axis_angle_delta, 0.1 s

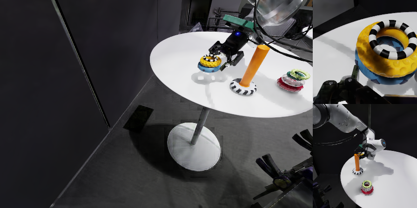R 667 69 73, -4 75 -66, 100 3 -3, 85. Camera 272 544 403, 63 -30 -72, -43 -90 0

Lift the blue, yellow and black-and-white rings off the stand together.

position: 2.1 0.6 -3.0; rotation: 0.65 -0.65 -0.40 2.6; gripper: 4.5
